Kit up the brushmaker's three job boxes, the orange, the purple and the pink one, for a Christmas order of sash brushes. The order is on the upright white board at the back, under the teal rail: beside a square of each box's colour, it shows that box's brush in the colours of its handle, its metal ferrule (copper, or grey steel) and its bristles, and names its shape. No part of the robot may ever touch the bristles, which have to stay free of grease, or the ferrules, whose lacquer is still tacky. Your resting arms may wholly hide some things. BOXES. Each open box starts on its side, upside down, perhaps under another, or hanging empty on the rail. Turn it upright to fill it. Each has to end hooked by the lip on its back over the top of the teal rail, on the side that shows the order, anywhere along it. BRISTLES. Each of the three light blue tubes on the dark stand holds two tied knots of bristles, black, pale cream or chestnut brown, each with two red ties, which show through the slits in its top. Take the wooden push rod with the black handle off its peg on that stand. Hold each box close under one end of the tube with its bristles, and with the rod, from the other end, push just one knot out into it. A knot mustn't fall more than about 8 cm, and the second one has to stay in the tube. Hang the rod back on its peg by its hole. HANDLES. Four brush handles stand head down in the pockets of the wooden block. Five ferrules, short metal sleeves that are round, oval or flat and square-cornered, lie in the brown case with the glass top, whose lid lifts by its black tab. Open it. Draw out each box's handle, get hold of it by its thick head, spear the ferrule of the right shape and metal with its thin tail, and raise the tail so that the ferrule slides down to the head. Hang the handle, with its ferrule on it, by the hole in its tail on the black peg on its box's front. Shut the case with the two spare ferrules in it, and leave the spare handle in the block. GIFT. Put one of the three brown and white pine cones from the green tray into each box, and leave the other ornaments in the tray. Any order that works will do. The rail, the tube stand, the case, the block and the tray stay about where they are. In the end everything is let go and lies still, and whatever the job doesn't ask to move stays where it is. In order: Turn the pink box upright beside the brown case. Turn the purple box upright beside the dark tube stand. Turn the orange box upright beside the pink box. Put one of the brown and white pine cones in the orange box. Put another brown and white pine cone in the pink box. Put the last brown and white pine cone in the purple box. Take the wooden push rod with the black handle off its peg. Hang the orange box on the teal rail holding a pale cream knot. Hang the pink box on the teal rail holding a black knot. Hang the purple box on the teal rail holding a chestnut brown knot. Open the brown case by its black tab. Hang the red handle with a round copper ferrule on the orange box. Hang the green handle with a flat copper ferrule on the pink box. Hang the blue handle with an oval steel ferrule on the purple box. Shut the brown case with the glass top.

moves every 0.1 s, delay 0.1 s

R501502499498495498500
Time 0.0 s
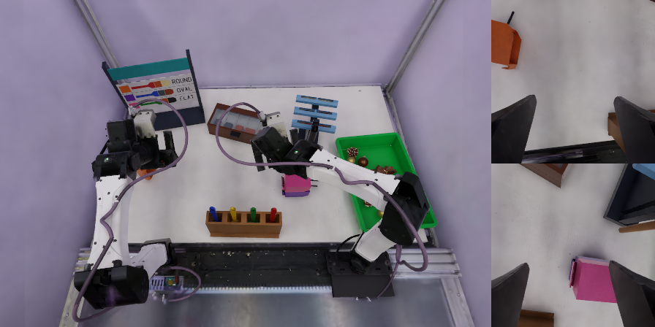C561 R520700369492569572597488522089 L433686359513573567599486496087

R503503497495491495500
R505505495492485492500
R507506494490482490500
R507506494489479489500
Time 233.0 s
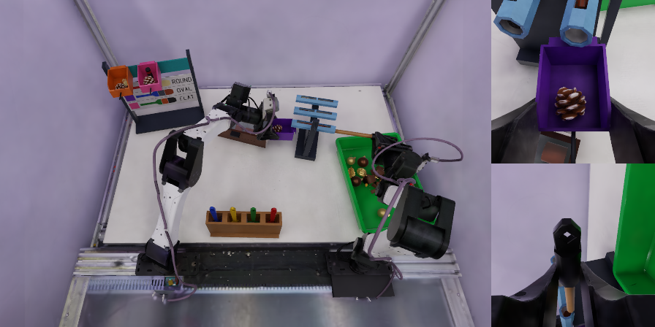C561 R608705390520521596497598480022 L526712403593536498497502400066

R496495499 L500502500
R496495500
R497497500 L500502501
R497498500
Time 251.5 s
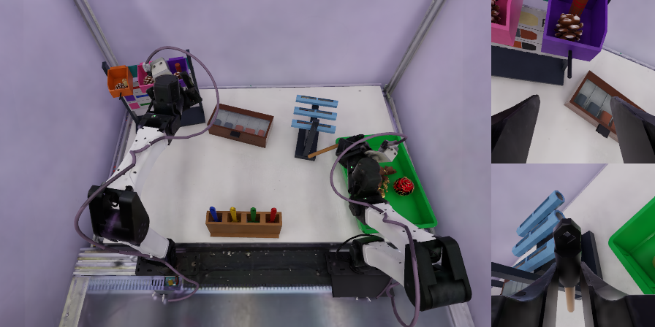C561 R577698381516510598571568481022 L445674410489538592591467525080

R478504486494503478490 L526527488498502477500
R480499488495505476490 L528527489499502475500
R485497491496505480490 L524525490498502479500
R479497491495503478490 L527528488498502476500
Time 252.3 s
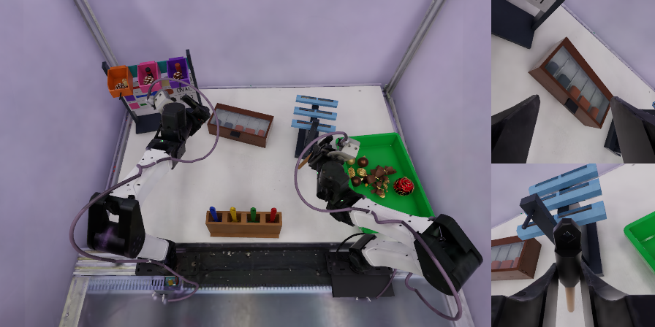C561 R555696376513509599593533484022 L455691401503541591570434527080

R489502501493505470490 L534531483499502467500
R500503509495505477490 L534529483499501466500
R506504514497504484490 L533526484499501467500
R509505511498503490490 L527518489500502474500
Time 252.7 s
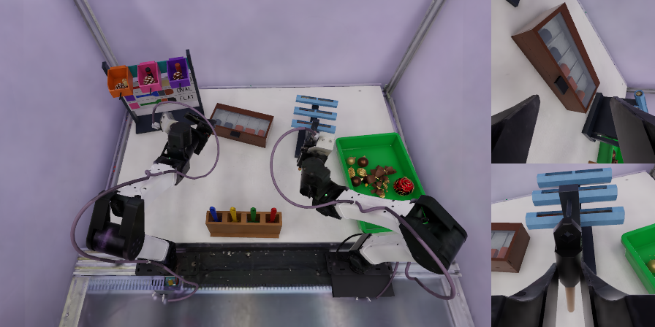C561 R548696377516511598598507483022 L462702395513540591548417529080

R508502506499503495490 L524517491499502477500
R503498502 L521519493498502480500
R501498500 L521525490496502482500
L519527490495503485500
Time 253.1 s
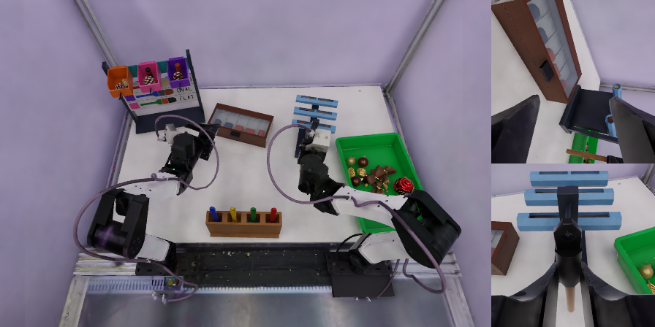C561 R550697380518511598598501482022 L467704393519533592530408527080

R502501499 L515521492496503489500
R502501499 L513517494496503490500
R502501499 L513517494496503491500
R502501499 L513521492495503492500
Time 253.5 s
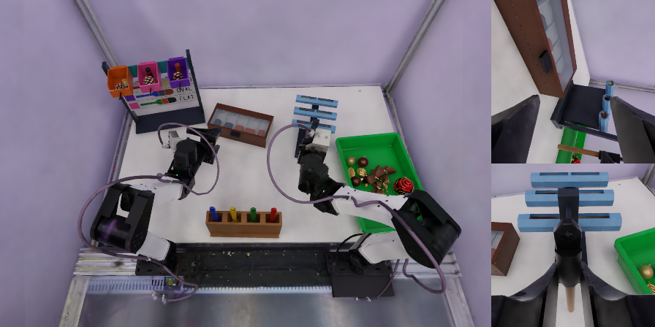C561 R550697380518511598598501482022 L470706391522530593519405526080

R501501499 L513525491494503493500
R501501499 L512526490493503493500
R501501499 L512523491494503493500
R501501499 L510521493494503495500
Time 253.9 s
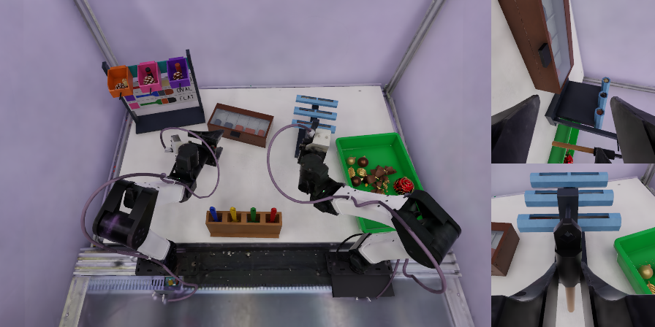C561 R550697380519511598598501481022 L472709390524529592513404527080

L508519494495503497500
L507518495495503499500
L506518495495504499500
L506520495494504500500
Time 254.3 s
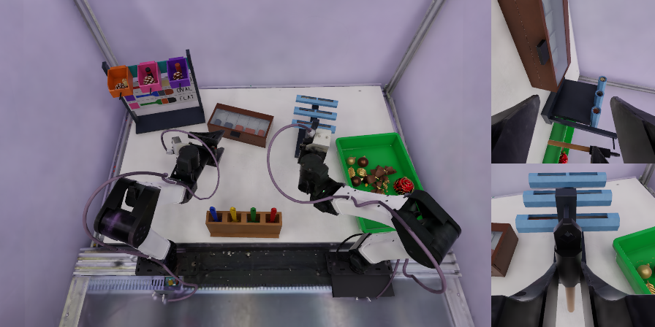C561 R550697380519511598598501481022 L472708390525527593509404526080

L506521494493504500500
L505520494494503500500
L503512496496502500500
L502506497
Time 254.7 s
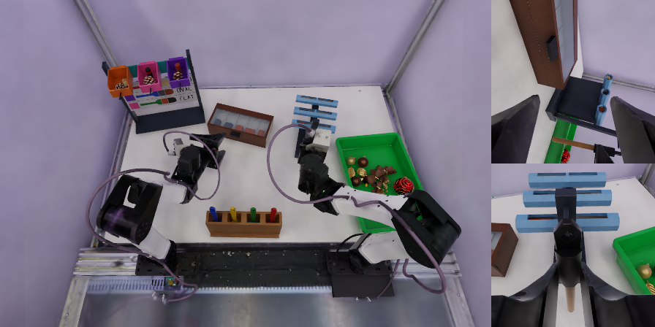C561 R550697380519511598598501481022 L473713389527531591510405530080

L502501499
hold
hold
hold
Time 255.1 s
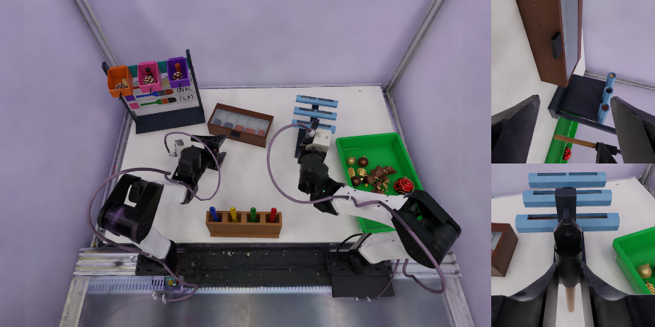C561 R550697380519511598598501481022 L474713388529532590510405530080

hold
hold
R500501501 L500514503499500501460
R500501503 L501527505499500501460
R500502504 L502540509499500501460
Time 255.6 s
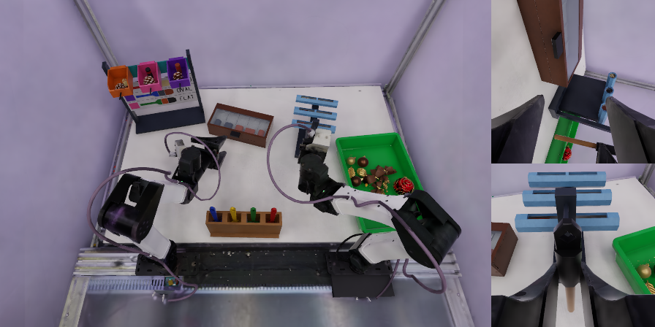C561 R550697380519511598598500481022 L474715388529533590510406532056

R499502505500501500490 L502540511501500500460
R499501506 L503526512505500499463
R499499505 L505509519508499497480
R500496505 L506496524510499497500
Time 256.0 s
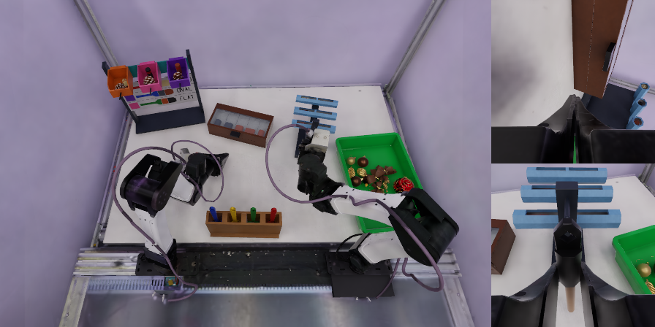C561 R550699380520512597598498480022 L475733389528541587513409539000

R500494505502500502490 L507489528511499497500
R499494505502500502490 L506486526510499497500
R499494504502500502490 L505487523508499497500
R497494504502500502490 L504488520506499498500
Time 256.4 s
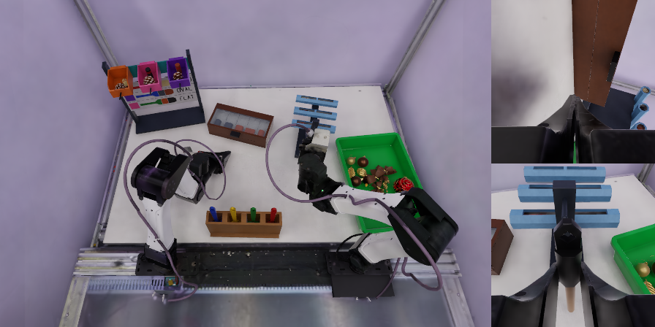C561 R551699380520512597598498480022 L476735394528538588512407536000

R497494503 L504489520506499498500
R498496502 L503490519505499499500
R499498501 L502493517504499499500
L502493517504499499500
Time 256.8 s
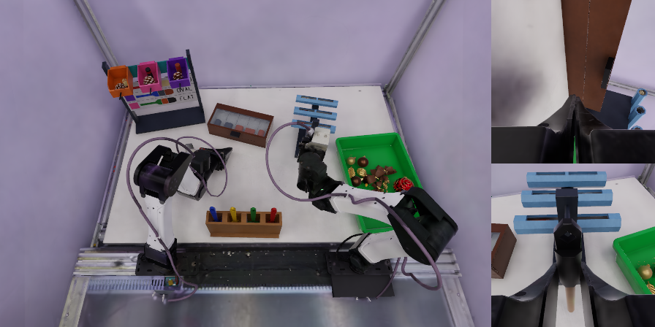C561 R550698381520511597598500479022 L478735397528535589511406533000

L502494516503499499500
L501495513
L499495510
L499496507
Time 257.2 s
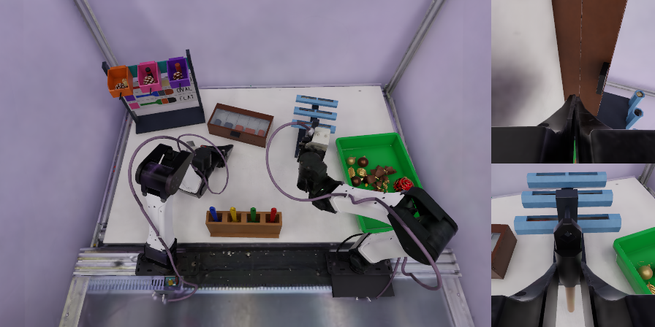C561 R550698381520511597598500480022 L479734400529534590510406532000

L499497507
L499497507
L498497507
L499497506
L500498504
hold
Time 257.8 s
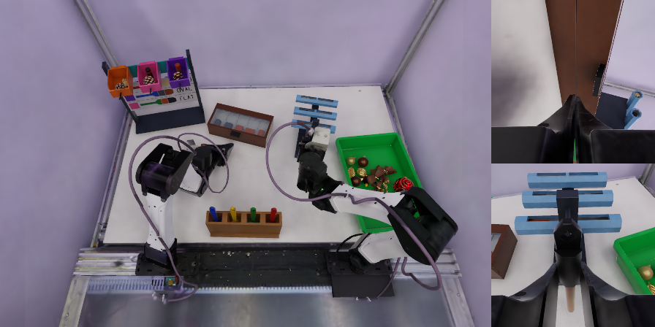C561 R550697381520511597598500480022 L479733401529532590510405531000

hold
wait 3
R501501502 L500500506
R501501504 L501500511
R502502505 L502501513
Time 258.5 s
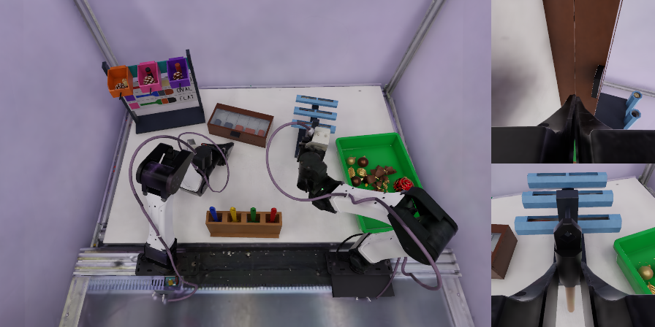C561 R550697381520511597598500480022 L479733402529532590510405530000

R501501506 L501502512
R500501506 L500503509
R500500506 L499503509
R500500504 L499502506
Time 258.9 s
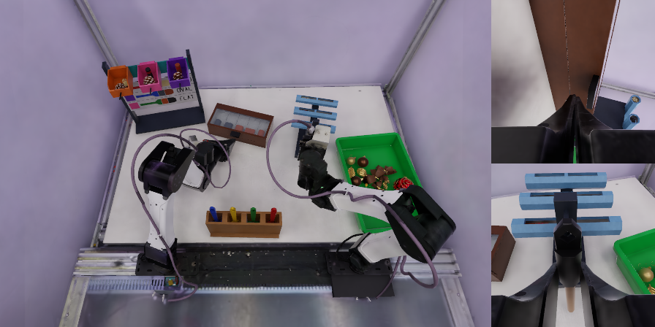C561 R551698383521511597598500479022 L481732406529531590509405530000

R500500502 L499501507
L499501506
L499500506
L499501504
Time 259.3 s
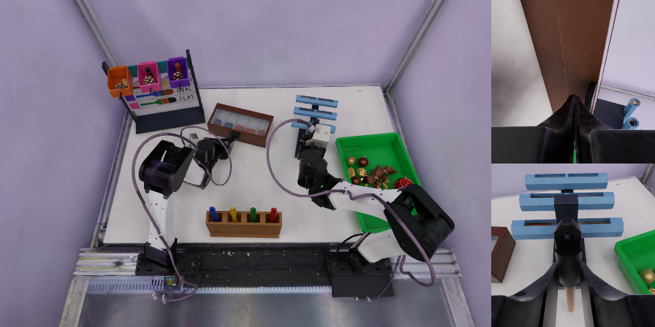C561 R551698384520511597598500479022 L481732408529531591509405530000

L498502502
L498502500
L498502500
L498501500
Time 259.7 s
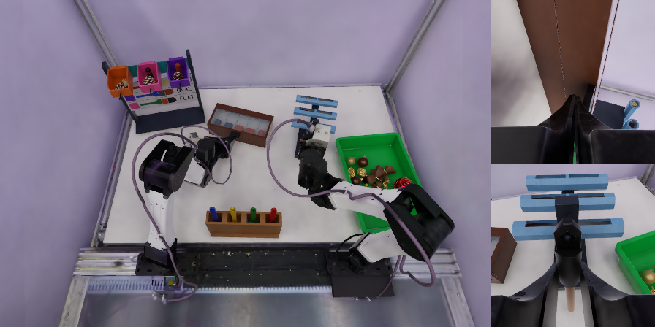C561 R551698384520511597598501480022 L481732409529532590510405530000

L498501500
hold
hold
hold
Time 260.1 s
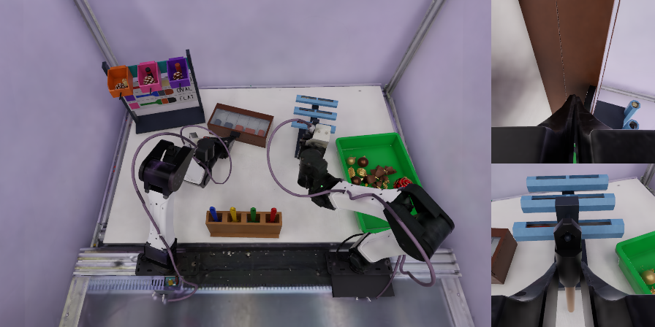C561 R551698384520511597598501480022 L481732409528532590510405531000

hold
hold
R501502503 L499490499
R502503506 L499480498
R502503507 L499469499
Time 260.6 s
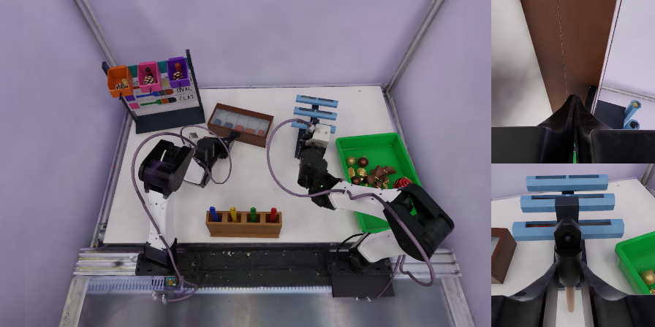C561 R551698384520511597598501480022 L481733409529533590510406532000

R501502508 L500457500
R501501505 L501451503
R501501504 L501452506
L503450510504500499500
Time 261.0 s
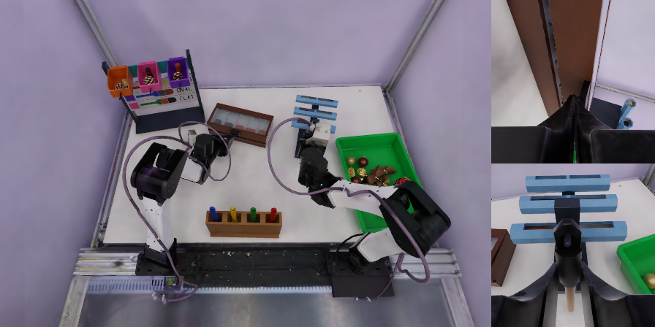C561 R551699386520511598598501480022 L480727408528537589511407535000

L504446514505500499500
L506444518506500498500
L506444520507500498500
L507448523506500498500
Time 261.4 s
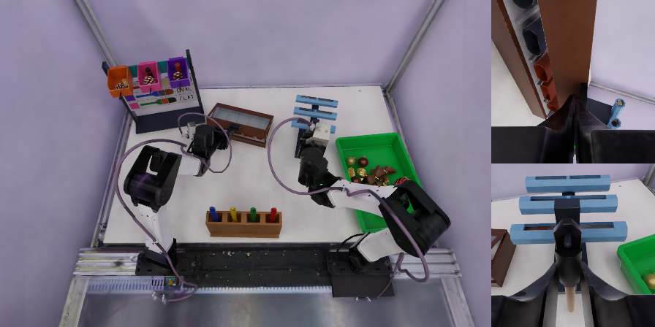C561 R551699386520510598598501480022 L481719411528538588512408536000

L507452524506500499500
L507455526505500499500
L508459527505500499500
L508466528504500500500
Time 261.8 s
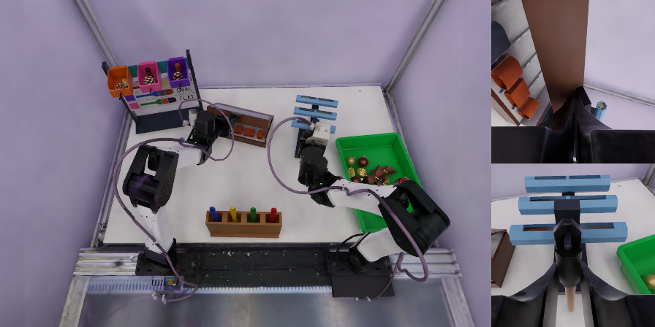C561 R551699387520511597598501480022 L484708418529536589511407534000

L508474528
L508482529
L508485529
L509488529
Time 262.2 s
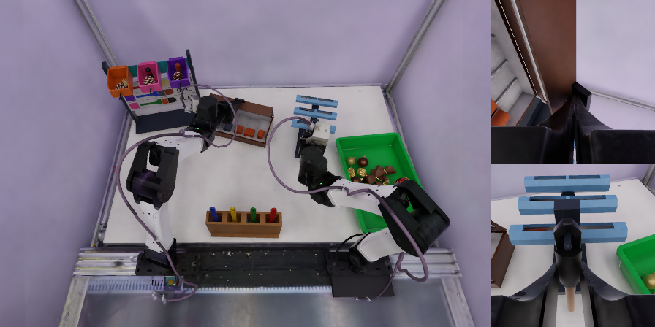C561 R551699387520511597598501480022 L487701427529533590510406531000

L509491529
L506494520
L505495518
L504496516
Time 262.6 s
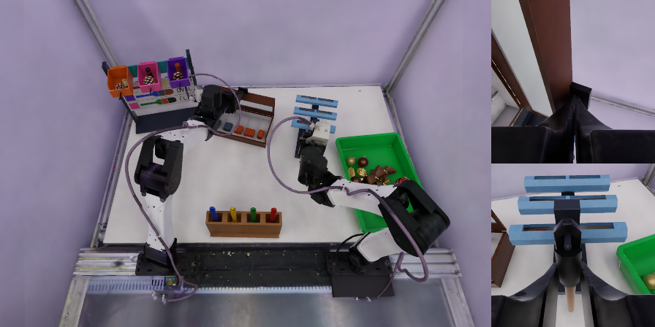C561 R551699387520511597598501480022 L489698436529533590510406531000

L505496518
L503497514
L502498511
L502498510
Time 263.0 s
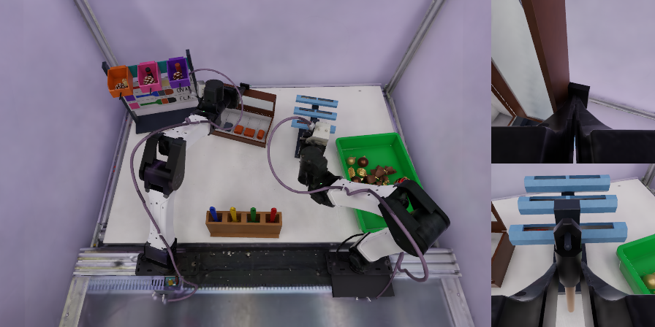C561 R551699387520511597598501480022 L491698440529533590510406532000

L502498511
L502498511
L502498510
L502498510
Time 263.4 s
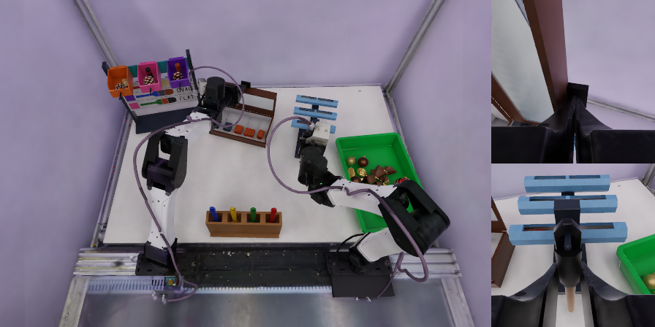C561 R551699387520511597598501480022 L492698443529533590510406532000

L502498508
L501498506
L500498503
L499498502
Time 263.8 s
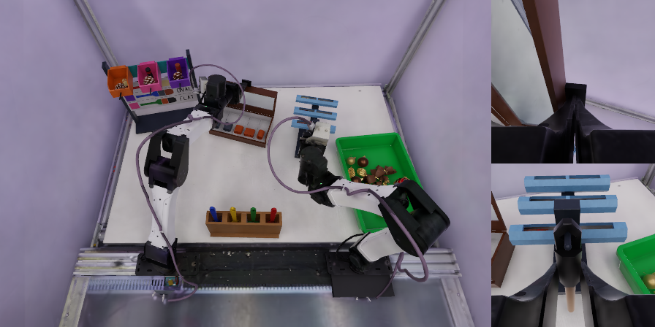C561 R551699387520511597598501480022 L492697445529533590510406532000

L499498502
L500498502
L499498502
hold
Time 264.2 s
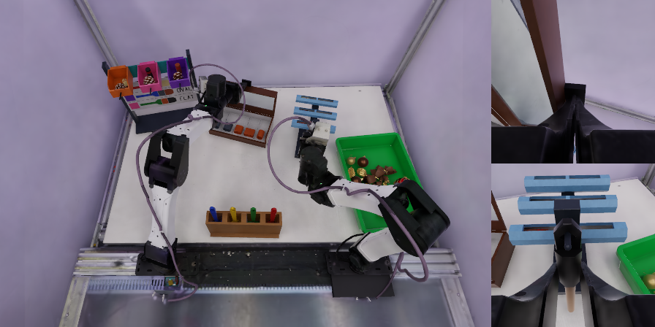C561 R551699387520511597598501480022 L492697445529533590510406532000

hold
hold
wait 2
R500500499501499500519 L500488500
R500500499501499500519 L500475500
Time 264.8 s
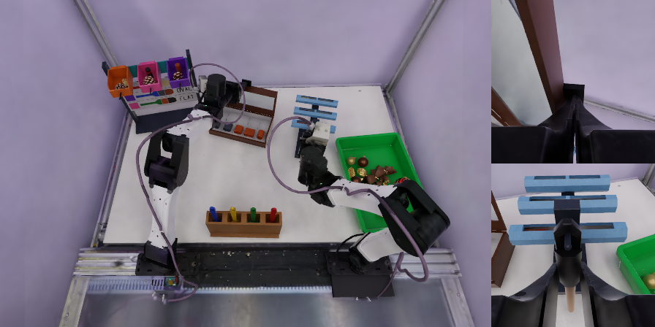C561 R551699387520511597598501480022 L492697446529533590511406531000

R500500500501499500518 L498465492
R500500500 L495460483
R496498485 L495469482
R492497471 L495470484
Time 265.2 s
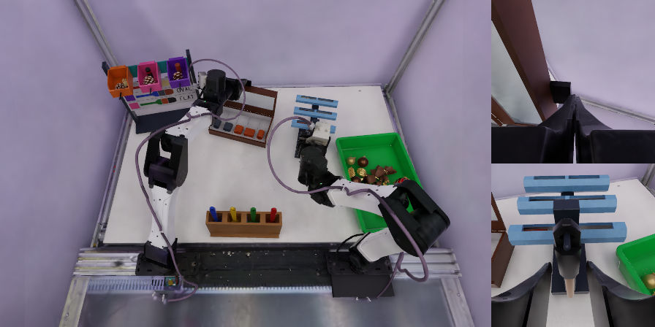C561 R552699387520511597598500479038 L492692445529534589511406532000

R491495462499495499500 L497477488
R489494462497492498500 L498488490
R492498467494487495500 L498492491
R491504470491483492500 L498491491
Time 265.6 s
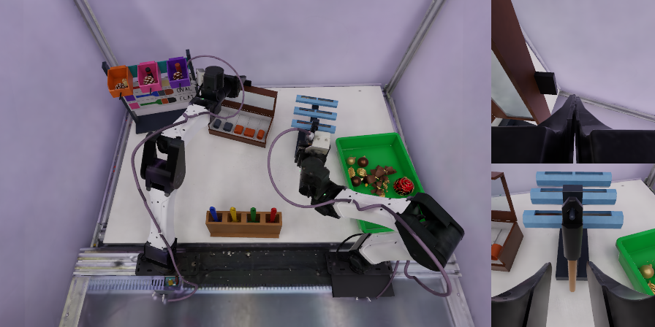C561 R549696377514510598599500485038 L492688444529533590511406531000

R488510470488478490500 L498490492
R483512471487474489500 L499489494
R480515470486471488500 L500491497
R479518469485470486500 L501498499
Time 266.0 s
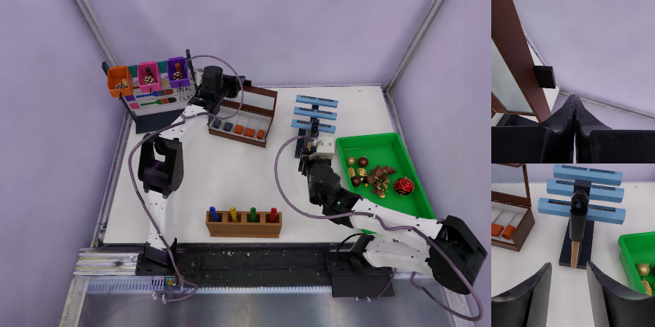C561 R547692369499515599600496502038 L491685442529533590511406531000

R478519468485469486500 L501504500
R477518468486469486500 L501506501
R477513468486469487500 L501504501
R476508468487469489500 L501503501
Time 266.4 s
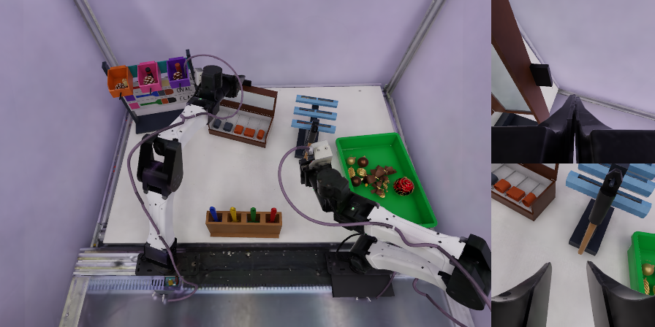C561 R544695360477527593595487527038 L491685442529533590511406531000

R475502468488469490500 L501503501
R475500467489469491500 L501503501
R476500466489469491500 L501503501
R477501465489469492500 L501503501
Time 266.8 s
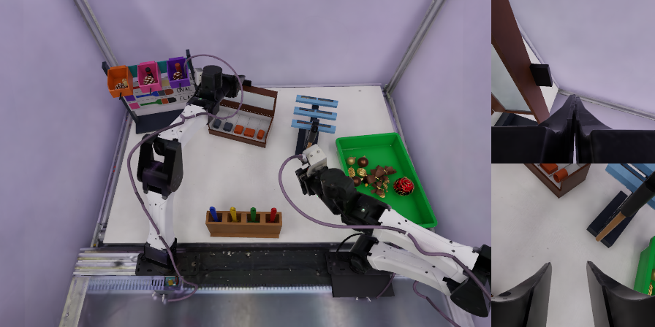C561 R539696352458539582584483552038 L491685442529533590511406531000

R478500465488469492500 L501503501
R478498464489469493500 L501502501
R479497464489469493500 L501502501
R479496463489469494500 L501502501
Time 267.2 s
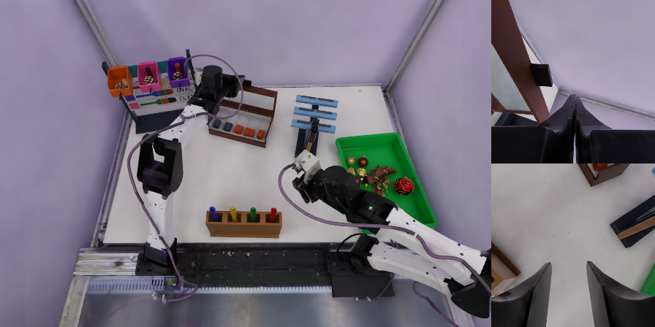C561 R535696344443550565566482573038 L491685442529533590511406531000

R480498463488469494500 L500502501
R480499463488469493500 L500502501
R480499463488469494500 L500502501
R480498464489470494500 L500502501
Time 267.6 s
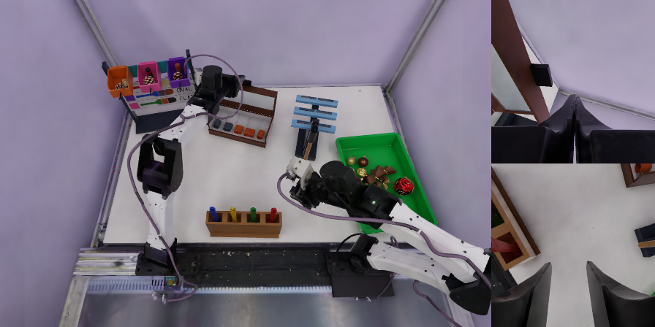C561 R531696336433560544545486588038 L491685442529533590511406531000

R484497470491476497500 L500502501
R484496473492478498500 L500502501
R486495475493481499500 L501502501
R486494477493481499500 L501502501
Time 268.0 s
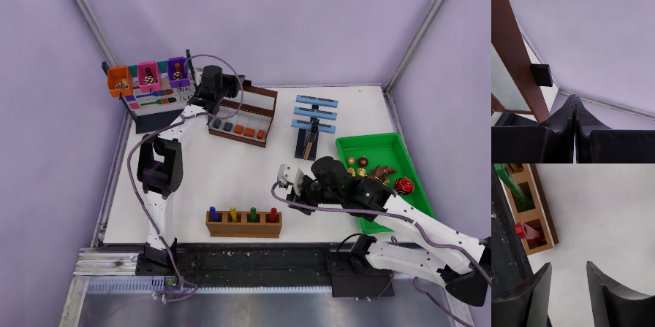C561 R528697329431568524526492596038 L491685442529533590511406531000

R486492479494483500500
R489493484495487501500
R489494485495488501500 L500497501
R489493485495489501500 L500497500
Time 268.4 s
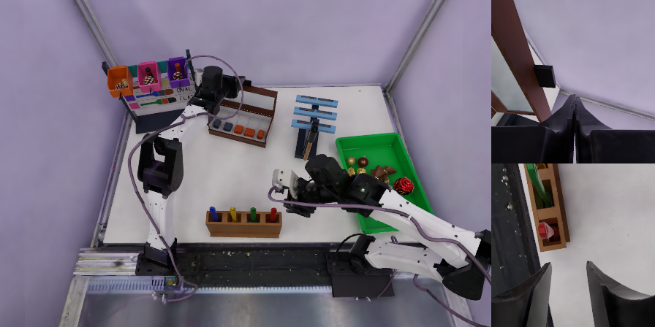C561 R526697325431571513514495599038 L491686442529534590511406532000

R487492485495488501500 L500497500
R487492485495488501500 L500497500
R489493487496489502500 L500497501
R491493489496492502500 L500497501
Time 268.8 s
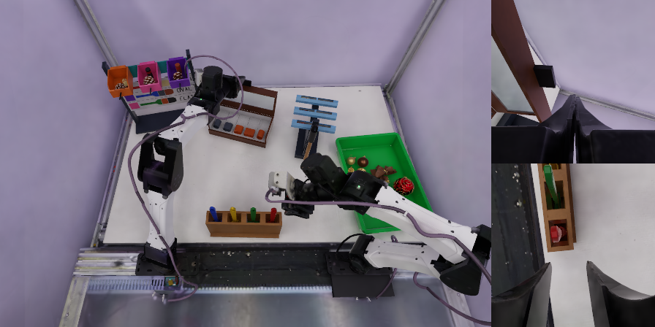C561 R524697323431572507507498600038 L491686442529534590511406532000

R493494491497494503500 L500497500
R493493492497495503500 L500497500
R493493493498495503500 L500497500
R493493493498495503500 L500497501
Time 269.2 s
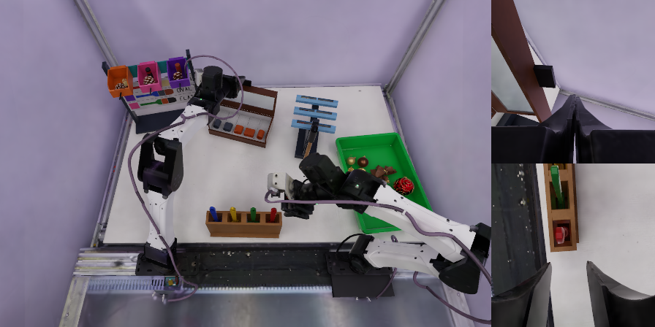C561 R524697322431573504505499600038 L491686442529534590511406532000

R494494494498496503500 L500498500
R496496496498497502500 L500498500
R498498497 L500498500
hold
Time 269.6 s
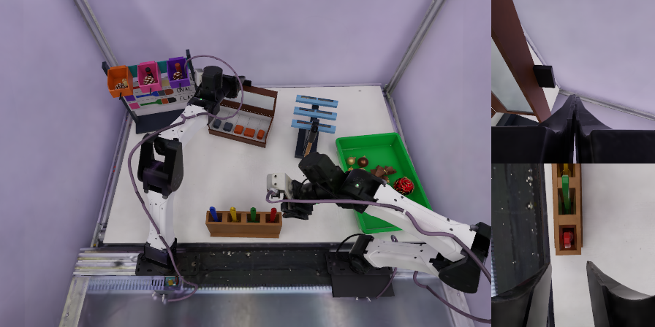C561 R522695321429571500501501600038 L491686442529533590511406531000

hold
hold
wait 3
R493506501500501500492
R487511500500500500492
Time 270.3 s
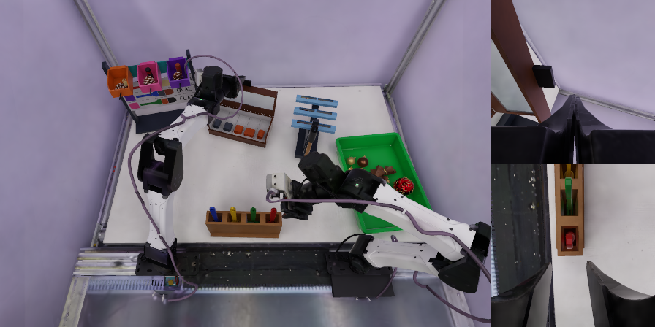C561 R522695320429571499500501600038 L491686442529533590511406531000

R483514501500500500493
R484515503
R487516504500504500500
R490516504500504500500
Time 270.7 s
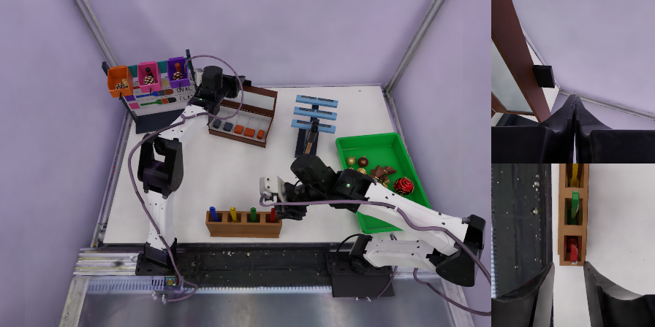C561 R517697319429571496496501600032 L491686442529533590511406531000

R492515504500504499500
R493515505500504499500
R493515504500504499500
R493515504500504499500
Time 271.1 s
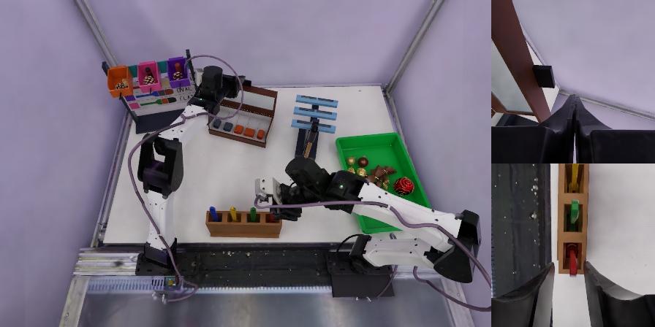C561 R515699319429571496496501600032 L491686442529533590511406531000

R495513503500504499500
R497511504500504500500
R499510503500504500500
R501509503500504499500
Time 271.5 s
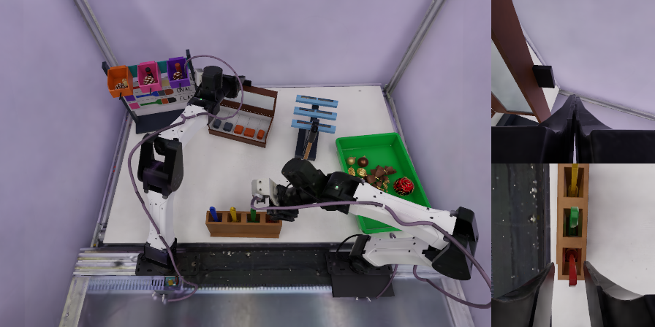C561 R513700320429570497496501600032 L491686442529533590511406531000

R501508503500504499500
R501508503500504499500
R501507502500503499500
R501505501
